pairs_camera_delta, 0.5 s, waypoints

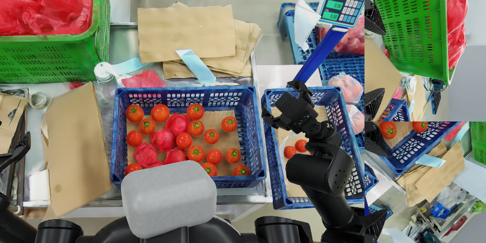R 284 -84 984, -23 -50 84, 67 -71 -24, 92. L -493 11 953, 33 -74 59, 94 31 -13, 92. Camera 1397, 1 -38 -92

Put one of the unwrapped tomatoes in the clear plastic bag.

R: position x=-3 y=+15 z=-10 rotation rx=-15.3 ry=+16.3 rz=-26.5
